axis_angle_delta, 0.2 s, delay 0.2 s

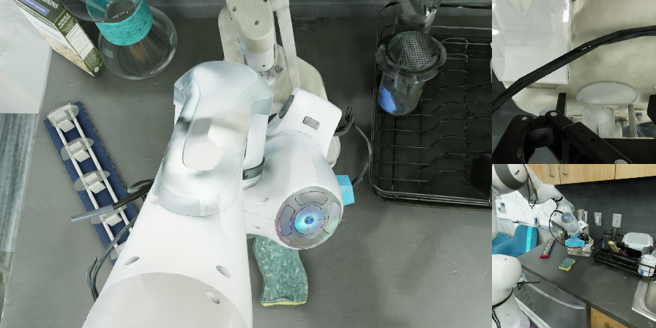R 665 50 84, 64 18 -75, -28 96 -1, 82. Camera 323 -10 888, 31 11 -95, 3 -99 -10

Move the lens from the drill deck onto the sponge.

position: -0.3 -0.1 0.2; rotation: 0.82 -0.17 0.54 0.4; gripper: 8.2
